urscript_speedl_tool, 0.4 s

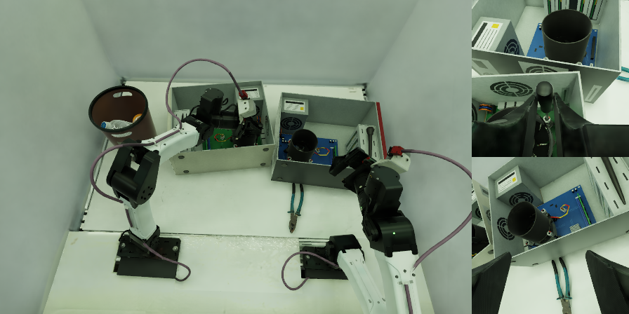R 326 708 360, 16 38 91, 84 43 -33, 88. L 78 781 543, 97 24 10, 9 6 -99, 17. Camera 990, 0 88 48, 100 0 0

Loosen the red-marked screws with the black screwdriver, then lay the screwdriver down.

speedl(in_tool([0.000, 0.000, 0.000, 0.00, 0.00, 0.00]), a=5) # right
rq_move(0) # right
speedl(in_tool([-0.020, -0.002, 0.003, 0.00, 0.00, 0.00]), a=5) # left
rq_move(255) # left
